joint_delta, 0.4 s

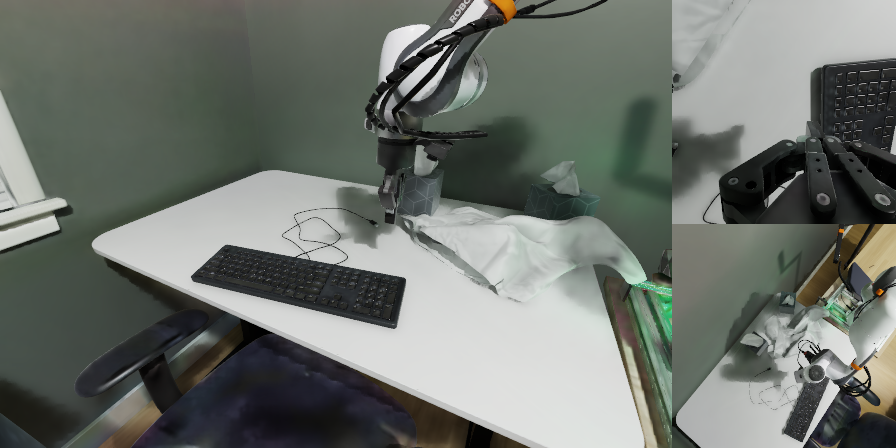R joints -7 13 1 -131 2 145 -16, 531 -53 140, 0 3 -100, -13 99 3, 0. Camera 299 539 429, 48 -76 -44, -85 -53 -1

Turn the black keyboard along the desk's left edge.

R429588552501629561359499
